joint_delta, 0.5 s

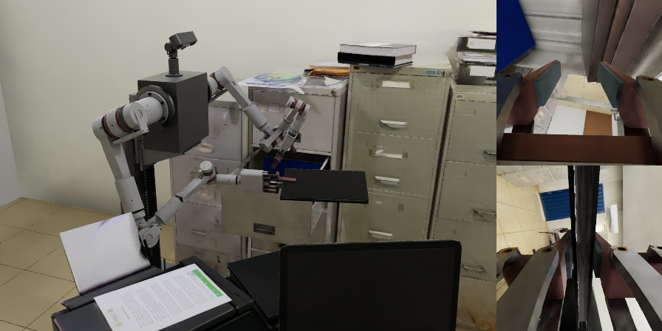R joints 114 -79 -143 -113 -45 59 -24, 512 -77 360, 99 15 3, -1 -13 99, 16. L joints -125 -75 132 -113 -72 143 -82, 331 324 282, -45 16 -88, -1 -99 -17, 46. Camera 902 -1615 1007, -32 88 -34, 94 34 0

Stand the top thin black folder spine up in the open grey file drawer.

R514513497472539461482484 L500500500500500500500501
